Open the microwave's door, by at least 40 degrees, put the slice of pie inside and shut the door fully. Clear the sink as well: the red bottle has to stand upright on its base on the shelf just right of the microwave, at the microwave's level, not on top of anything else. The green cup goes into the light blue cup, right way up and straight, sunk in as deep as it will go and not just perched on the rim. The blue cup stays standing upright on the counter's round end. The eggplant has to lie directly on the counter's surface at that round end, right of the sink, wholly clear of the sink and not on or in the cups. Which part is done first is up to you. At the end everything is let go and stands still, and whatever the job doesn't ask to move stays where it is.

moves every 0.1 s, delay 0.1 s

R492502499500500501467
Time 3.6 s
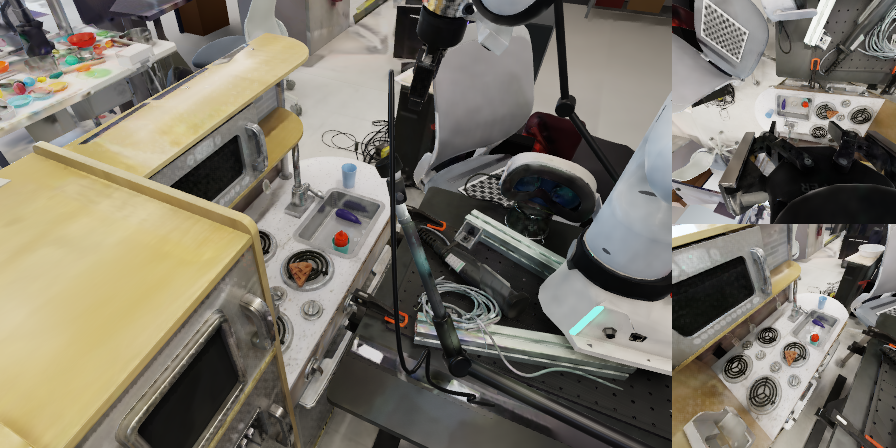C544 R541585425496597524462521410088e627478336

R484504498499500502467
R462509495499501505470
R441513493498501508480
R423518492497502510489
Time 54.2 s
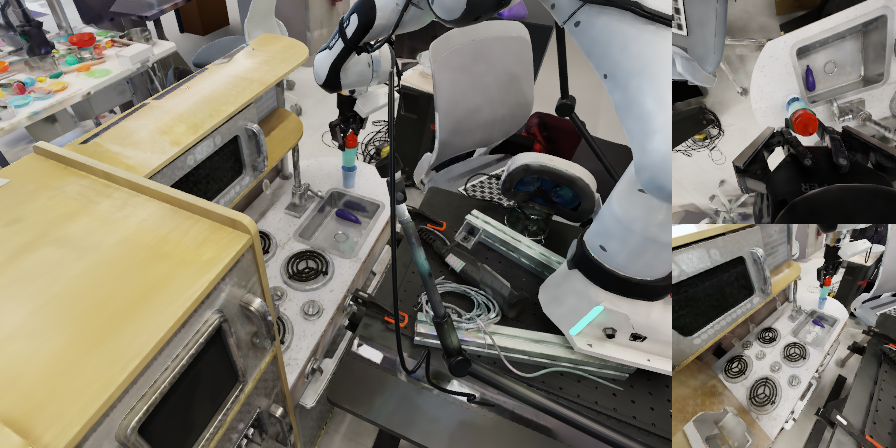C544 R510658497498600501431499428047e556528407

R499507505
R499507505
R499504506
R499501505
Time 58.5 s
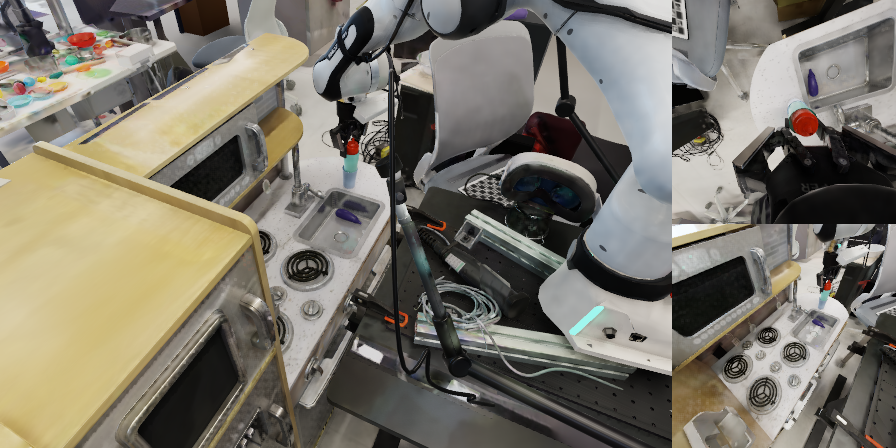C544 R512663496502600499431500428047e555532408

R494518505
R493517505
R493518506
R492518506
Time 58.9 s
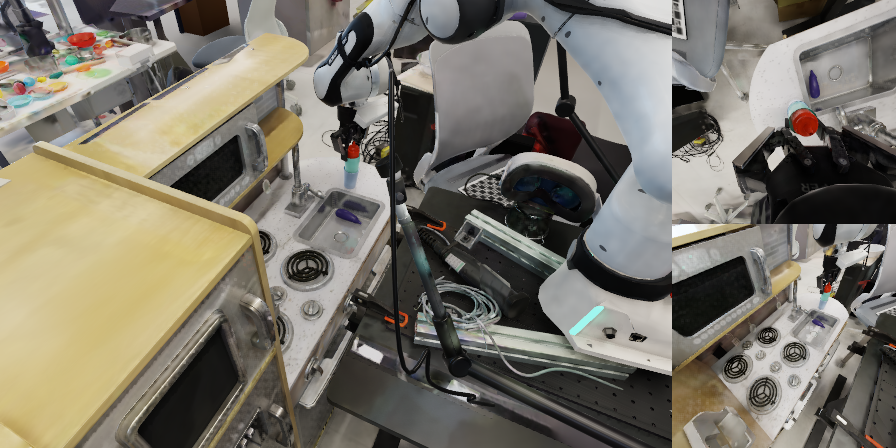C544 R512666495502600499431501428047e555534408

R492518506501500503490
R492518507501500503490
R491518507501500503490
R491518508501500503490
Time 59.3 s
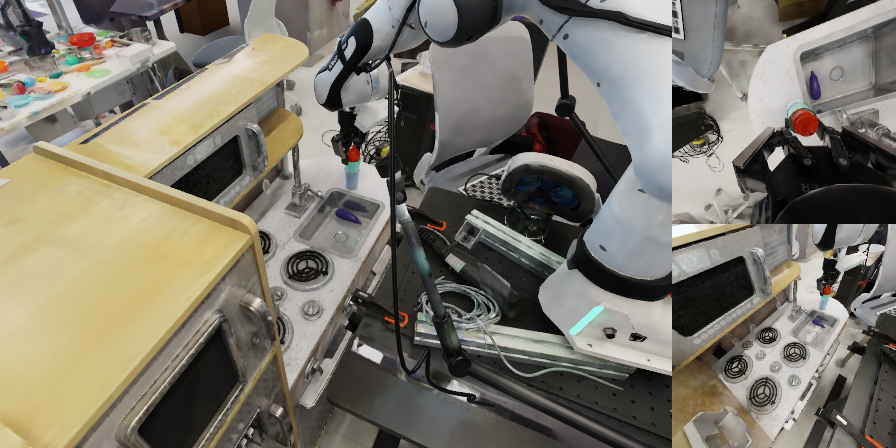C544 R513669495503600499431501427047e555535408

R491515508501500503490
R491513509501500503490
R490511509501500503490
R490510509501500503490
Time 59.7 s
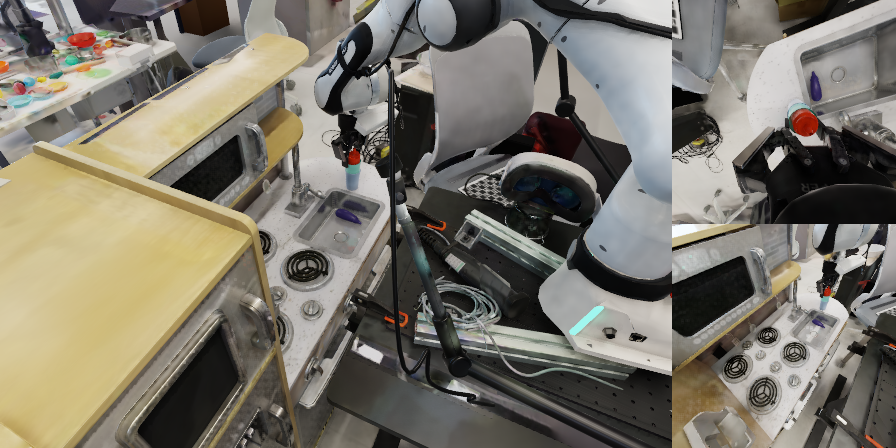C544 R513670494503600499431501427047e554536409

R490509509501500503490
R491510508501500503490
R492509508501500503490
R494506507
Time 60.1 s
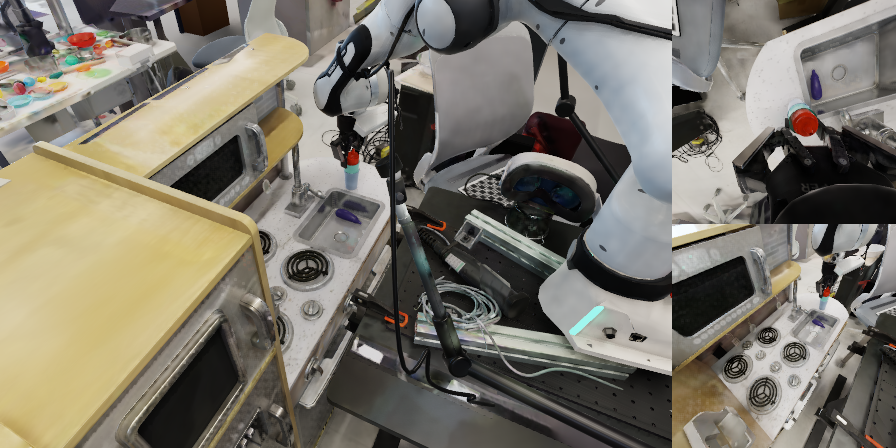C544 R512672495502600499432501427047e554537409

R496503505
R500500500500500500490
R500500500
hold
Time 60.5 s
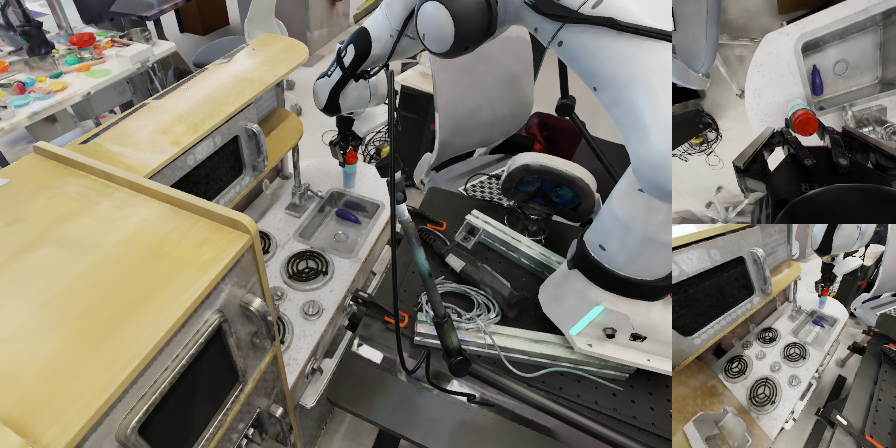C544 R511672497501600500431501428047e555539410

hold
hold
R501500498
R502500498
R502500498500500500525
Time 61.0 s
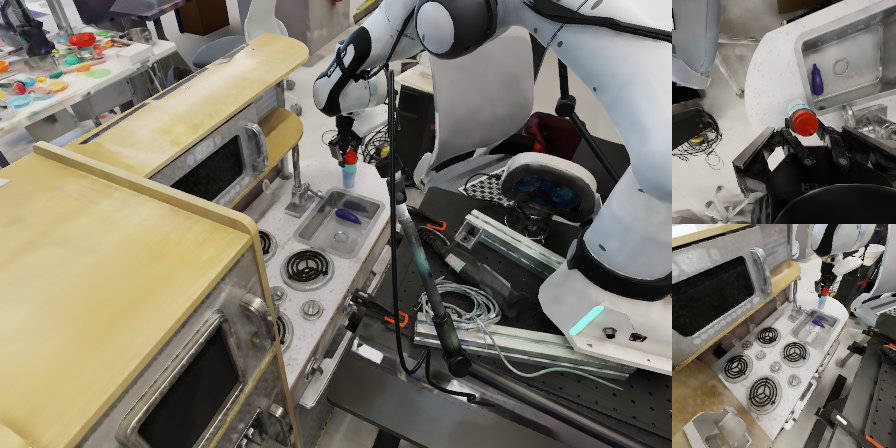C544 R510672497501600500431501428047e555539410

R502500498500500500525
R502500498500500500525
R501499499500500500518
R500497500500500500509
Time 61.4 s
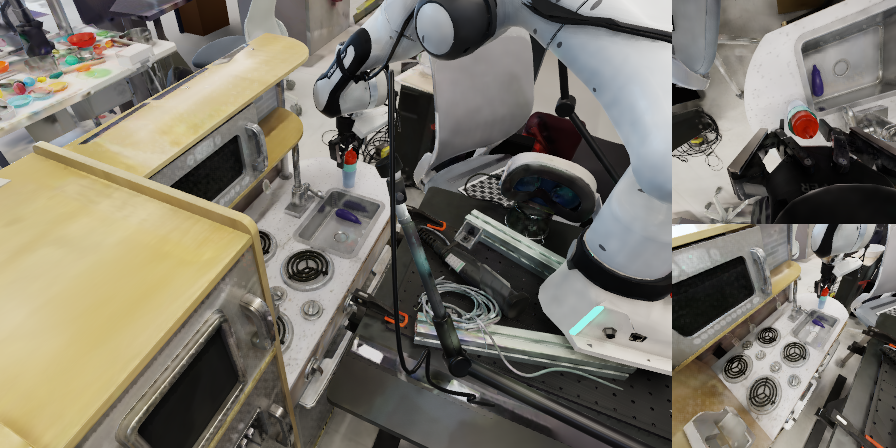C544 R511673497501600500431500428067e555540410

R500496500
R500496500
R500496500
R500496500
R500496500
R500496500
R501497500
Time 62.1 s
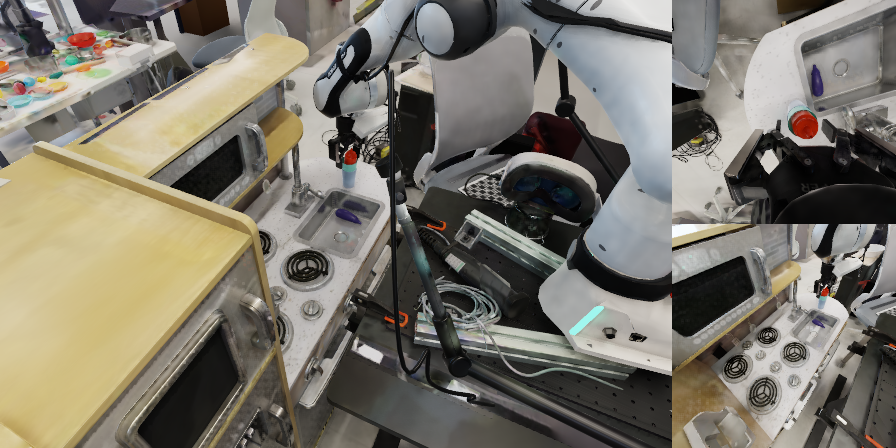C544 R510673497500600500431500428072e555540410

R501497499
R502496498
R502494498
R502492497
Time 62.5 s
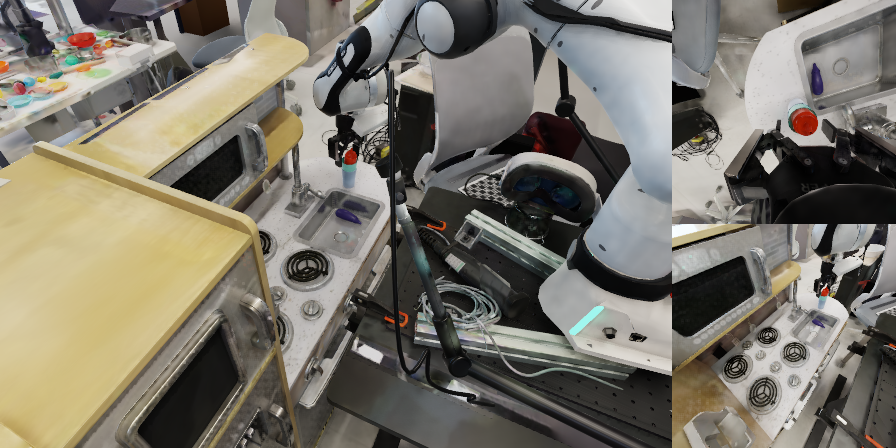C544 R510672497500600500431500428072e555539410

R503483496
R504474494
R508458487500499498500
R511444480501498497500
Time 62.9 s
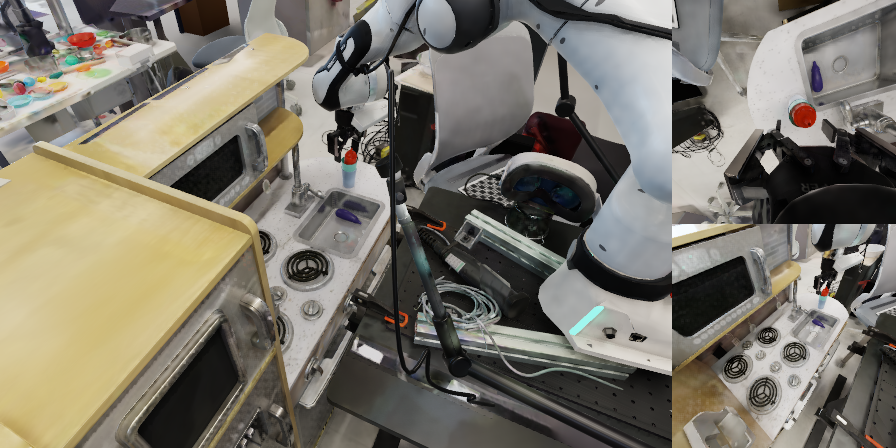C544 R510667498500600502431501428072e555536408

R520456462505495495500
R527472446509491493500
R530501431514488491500
R530523421517486489500
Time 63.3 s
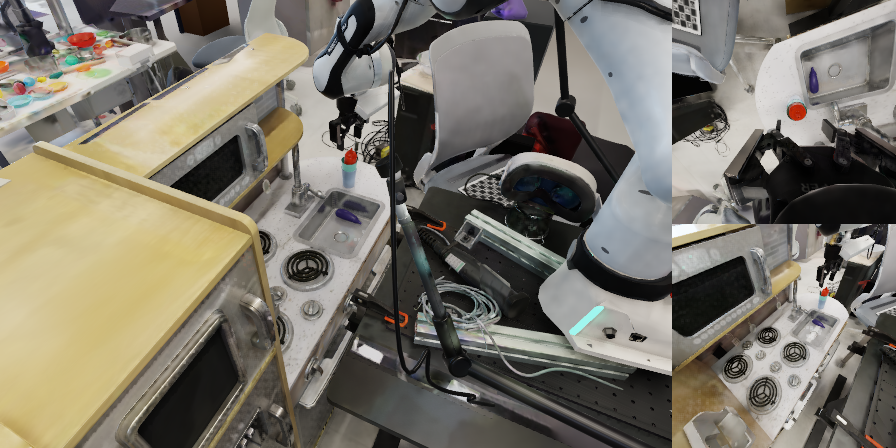C544 R512655493502600509435508425072e553523401

R516544429517487490500
R502557442515490491500
R491559462512492493500
R485560480511494494500
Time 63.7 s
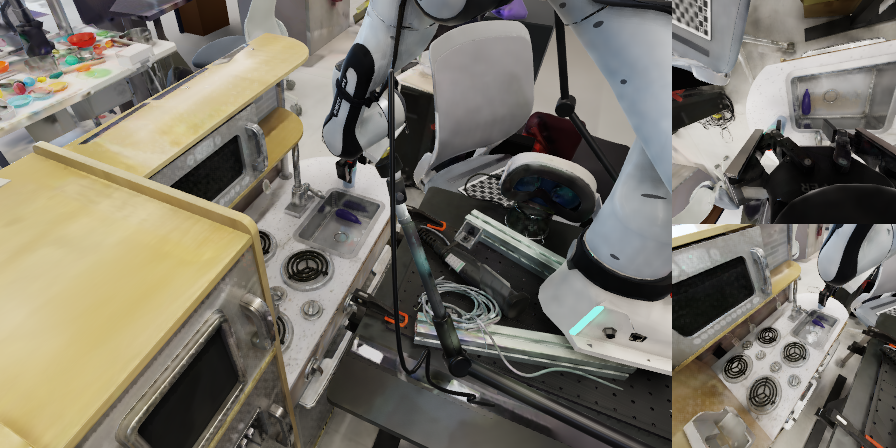C544 R515667471509597524447525419072e544521388

R485554493510495496500
R485547500509496497500
R487536504507497498500
R488528506505498499500
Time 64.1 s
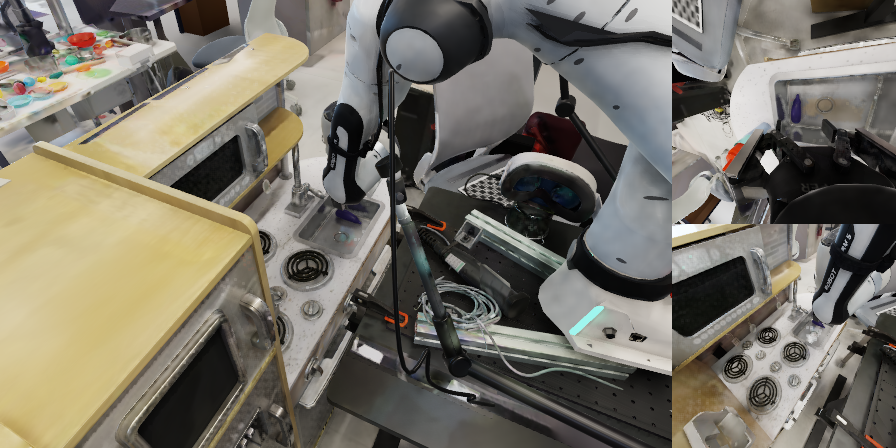C544 R512680465512594533453534419072e535533381

R491518507503499500500
R493512507
R495509506
R495508505
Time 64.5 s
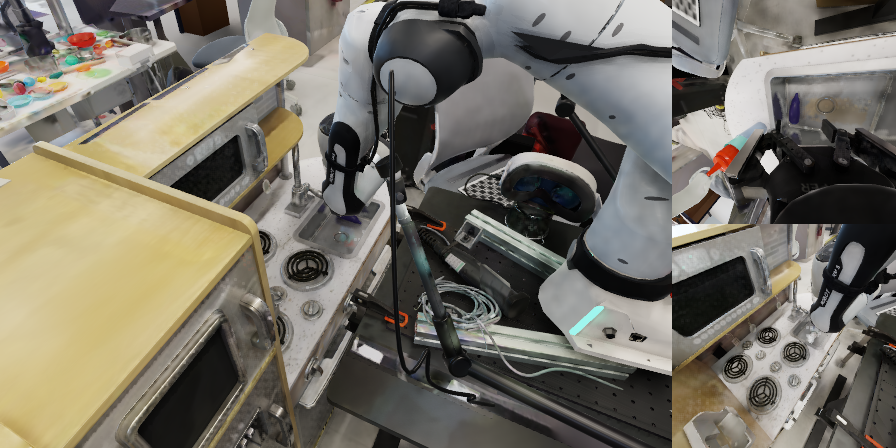C544 R510684465512593535454536419072e533538379

R496509504
R497508503
R498507502
R499504502
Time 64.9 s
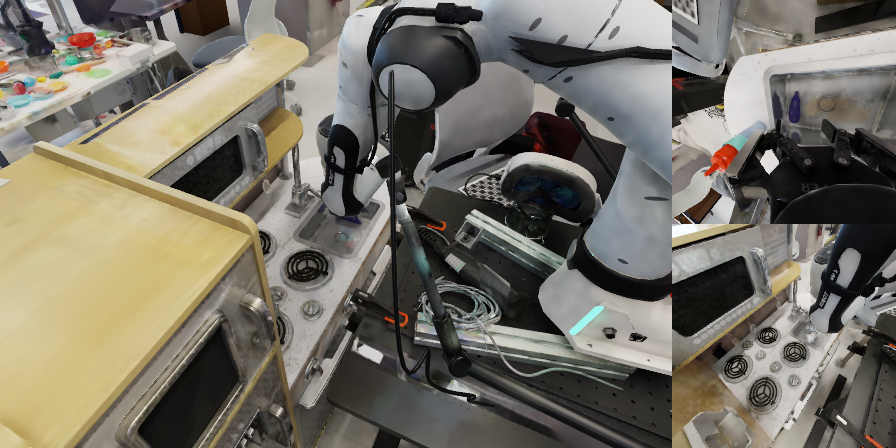C544 R509685466512593536454537419072e532539380

R500501502
R500499501
hold
hold
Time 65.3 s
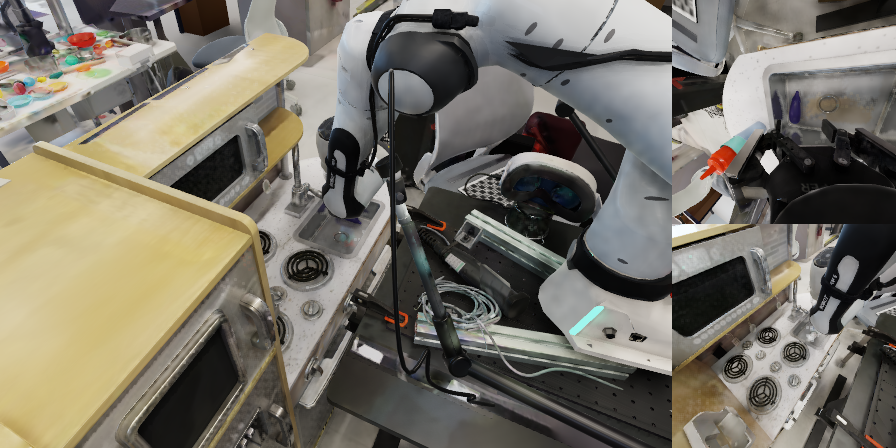C544 R509687467512592536454537420072e532541380

R500499498
R500499498
R500499498
R500499498
R500499498
R500499498
R500499498
R500499498
R500499498
R500499498
R500499498
R500499498
R500499498
R500501499500501500472
R501502499500501499473
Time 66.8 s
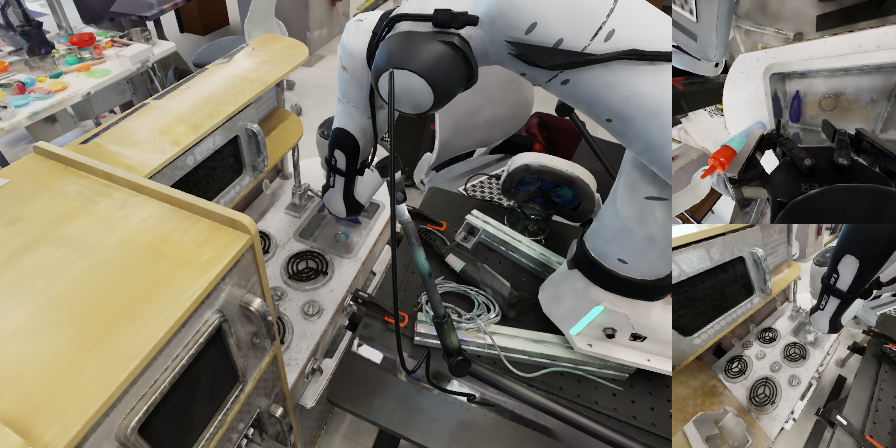C544 R509686467511593536454537420071e532541380

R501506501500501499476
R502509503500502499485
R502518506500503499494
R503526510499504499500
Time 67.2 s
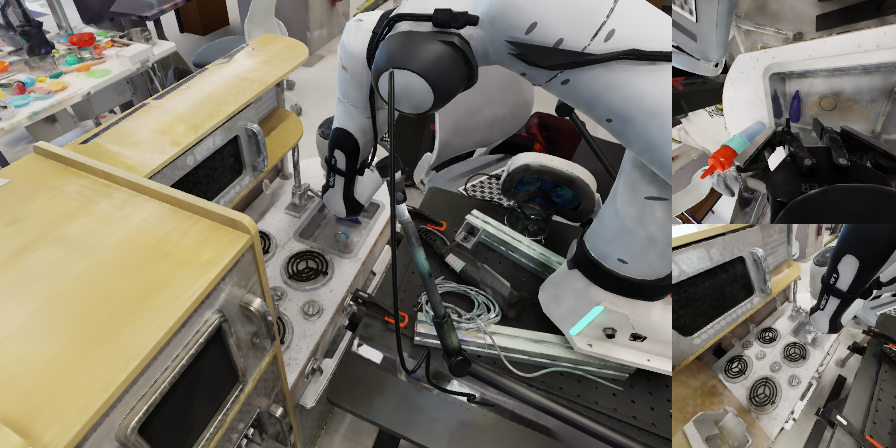C544 R509687467511593536453537420044e532541380

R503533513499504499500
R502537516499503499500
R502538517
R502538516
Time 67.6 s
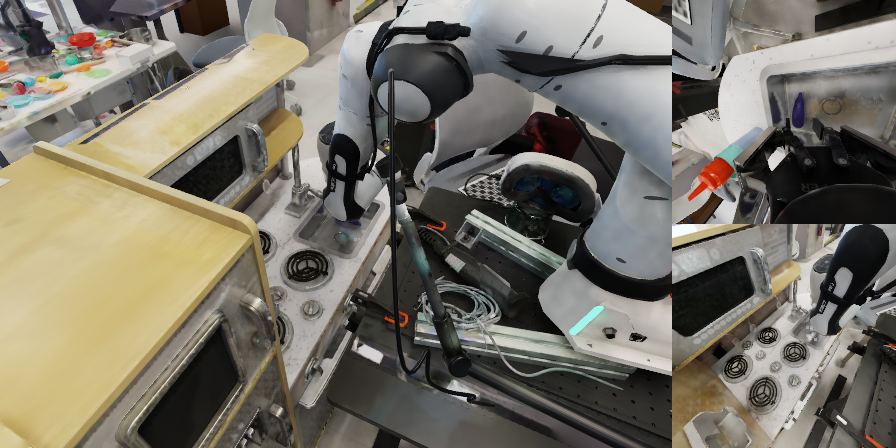C544 R510692469513593535452537421044e533546383

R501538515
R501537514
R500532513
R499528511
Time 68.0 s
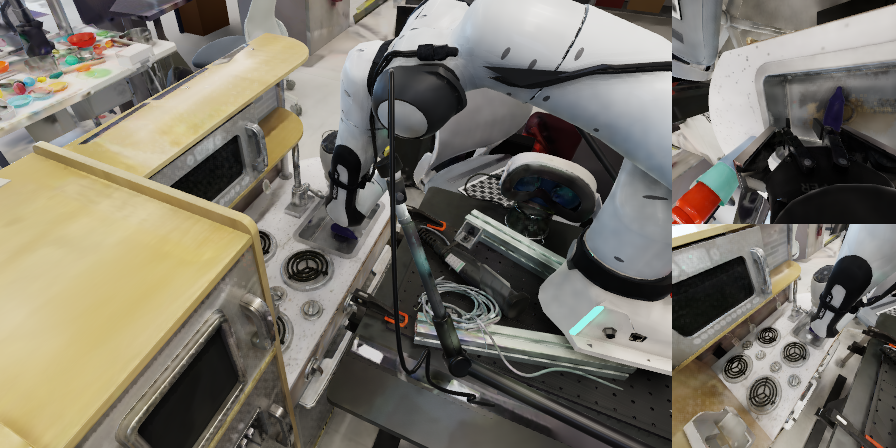C544 R512700472513593535451537421044e534553386

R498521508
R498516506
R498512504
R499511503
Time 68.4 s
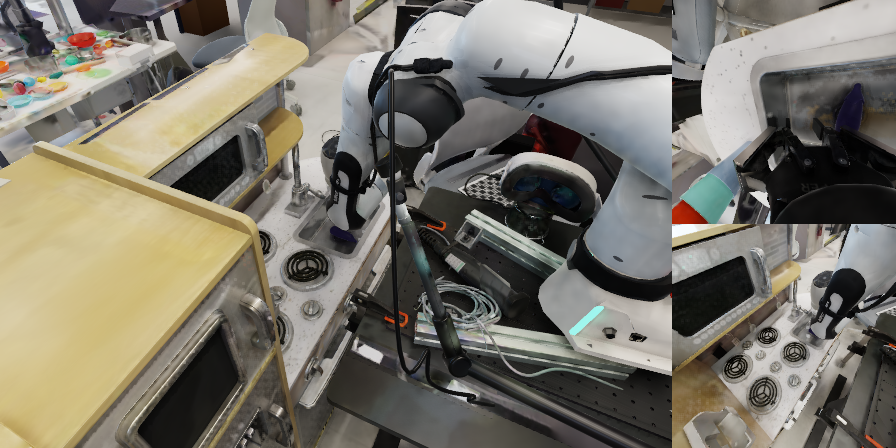C544 R512703474513593535451537421044e534557387

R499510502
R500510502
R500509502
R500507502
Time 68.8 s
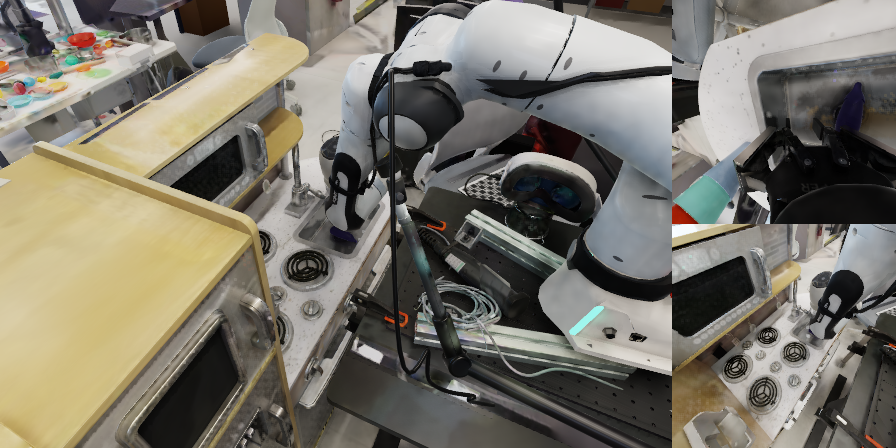C544 R511704474513593535451537421044e534558387

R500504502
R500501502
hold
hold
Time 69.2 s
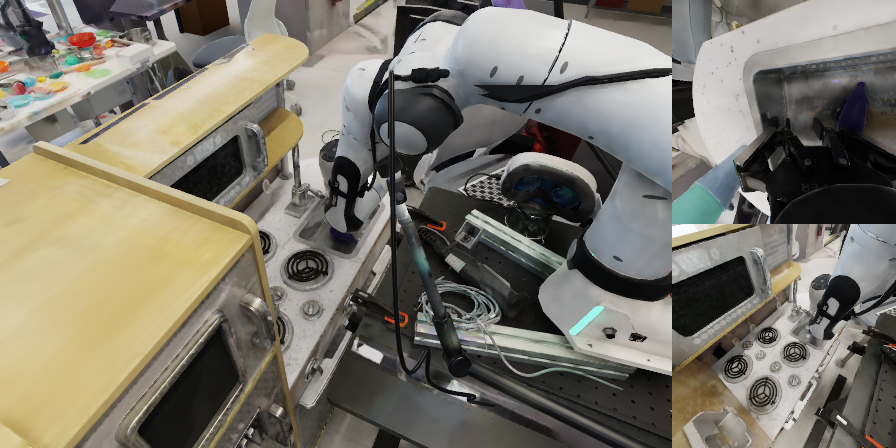C544 R511706474513593535451536421044e535560388

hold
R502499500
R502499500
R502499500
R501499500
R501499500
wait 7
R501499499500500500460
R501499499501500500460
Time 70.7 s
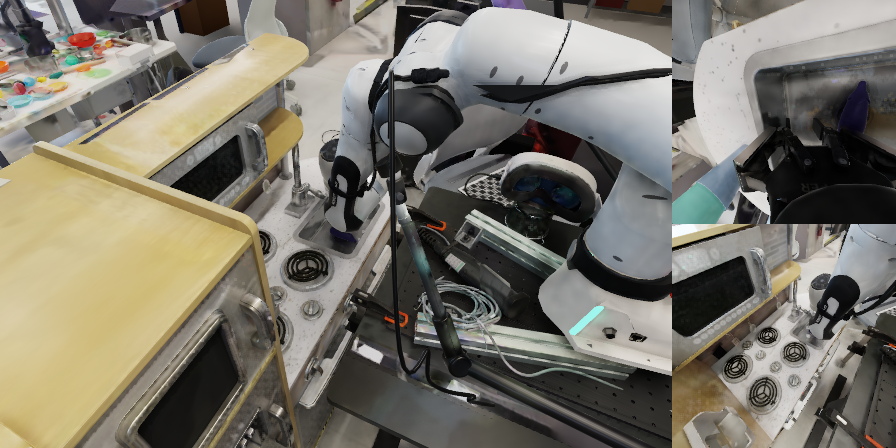C544 R511706474513593535451537421043e535560388

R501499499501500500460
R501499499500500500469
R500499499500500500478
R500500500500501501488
